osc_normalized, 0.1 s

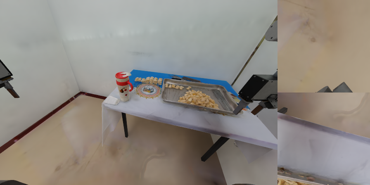R 410 -462 252, 1 2 -100, -1 100 2, 74. L 415 539 304, -2 -1 -100, -100 0 2, 74. Base. Head 0 36. Camera 129 1 556, 81 0 -59, 0 -100 0

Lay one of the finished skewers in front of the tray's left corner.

[0.000, 0.000, 0.000, 0.000, 0.000, 0.000, -1.00, 0.000, 0.000, 0.000, 0.000, 0.000, 0.000, -1.00, 0.021, 0.023, 0.009, 0.000, 0.000]
